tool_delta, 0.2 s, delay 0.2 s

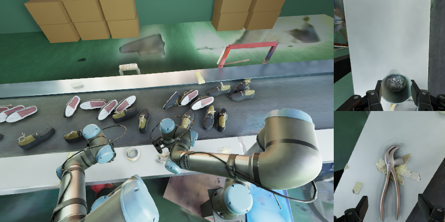R -12 897 383, 0 100 0, -56 0 83, 88. L -381 890 349, 0 100 0, -5 0 100, 52. Camera 978, -2 78 63, 100 3 0

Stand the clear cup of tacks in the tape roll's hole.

R500500500500500500500 L401534504500500540460
